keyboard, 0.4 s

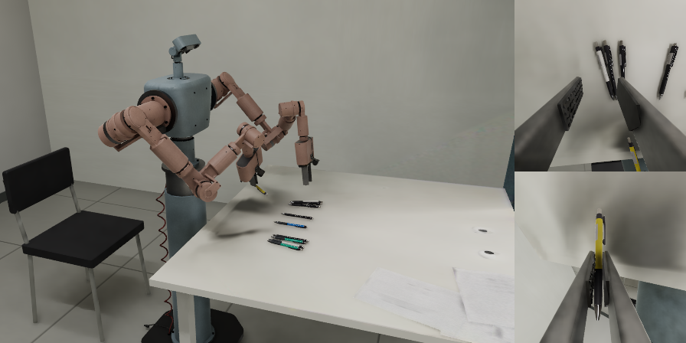R -14 753 1922, 12 87 48, -47 48 -74, 8. L 221 752 1944, 11 99 -12, -35 -8 -93, 42. Camera 852, 0 34 94, 100 0 0

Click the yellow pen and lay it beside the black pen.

R> d29 r14 s26 i12 e21 j20 x8 L> x1
